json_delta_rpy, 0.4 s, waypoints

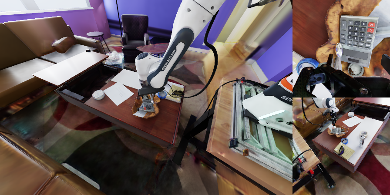R 567 132 156, -11 -10 -99, 69 71 -15, 90. Camera 327 517 686, 37 -54 -76, -80 -60 4

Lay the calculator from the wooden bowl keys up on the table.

{"arm": {"position": {"x": 20.4, "y": 6.8, "z": -28.6}, "rotation": {"roll": -1.5, "pitch": 0.4, "yaw": -2.6}}}
